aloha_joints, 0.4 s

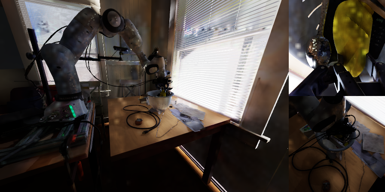R joints 3 39 4 -103 20 162 -57, 732 88 162, 33 19 -92, -68 73 -10, 40. Camera 171 -675 387, 40 87 -28, 91 -42 0
[0.050, 0.675, 0.062, -1.798, 0.356, 2.821, -0.991, 0.45]

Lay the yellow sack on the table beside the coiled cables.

[0.154, 0.558, -0.074, -1.717, 0.193, 2.485, -0.854, 0.00]
